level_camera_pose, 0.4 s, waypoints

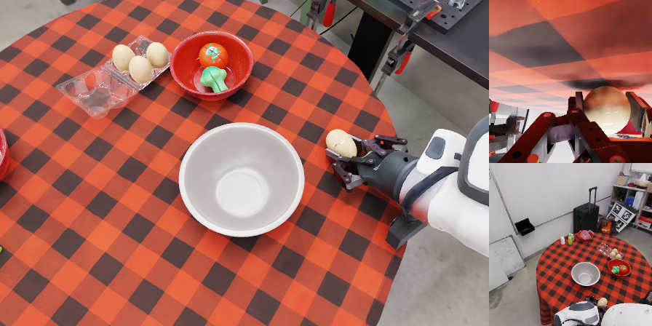R 181 582 329, -47 55 69, -83 0 -56, 46. Camera 599, 1 89 45, 100 -1 0
R545645332453555569417500444046

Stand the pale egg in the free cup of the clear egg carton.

R545645333453555569417500444003
